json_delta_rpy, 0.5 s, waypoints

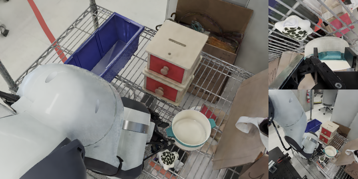R 650 -60 50, 52 -47 -71, 66 75 0, 54. Camera 281 -184 907, 44 30 -85, 57 -82 0

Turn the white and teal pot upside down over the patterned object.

{"arm": {"position": {"x": 0.1, "y": 1.4, "z": 1.3}, "rotation": {"roll": -0.2, "pitch": -0.1, "yaw": 0.1}, "grip": 0.57}}
